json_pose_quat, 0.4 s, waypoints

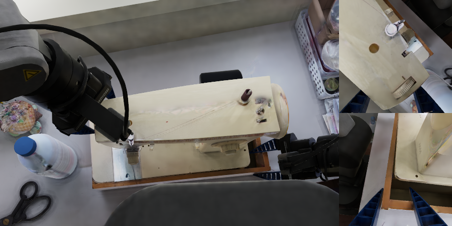R 233 -212 50, 0 77 -64, 97 15 17, 49. L 315 129 242, -8 -26 -96, -79 60 -10, 63. Camera 136 4 900, 26 -1 -97, -4 -100 0
{"right": {"position": [0.233, -0.212, 0.050], "rotation": [0.265, -0.562, -0.709, -0.333], "gripper": 0.049}, "left": {"position": [0.315, 0.129, 0.242], "rotation": [0.094, 0.436, -0.889, 0.103], "gripper": 0.063}}

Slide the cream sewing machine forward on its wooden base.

{"right": {"position": [0.215, -0.209, 0.047], "rotation": [0.278, -0.559, -0.710, -0.325], "gripper": 0.035}, "left": {"position": [0.296, 0.132, 0.239], "rotation": [0.107, 0.433, -0.890, 0.095], "gripper": 0.061}}
